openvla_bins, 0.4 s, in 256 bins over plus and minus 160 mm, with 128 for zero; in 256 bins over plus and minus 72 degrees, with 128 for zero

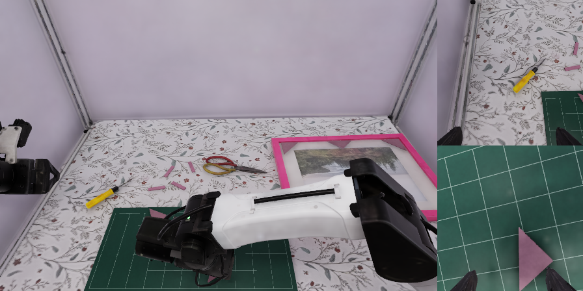R -24 241 626, 4 41 91, 97 19 -13, 62. L -389 66 620, 7 10 99, 100 -1 -7, 84. Camera 635, -5 -77 -64

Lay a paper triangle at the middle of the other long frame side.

128 128 127 128 127 128 166 128 128 128 128 128 128 231
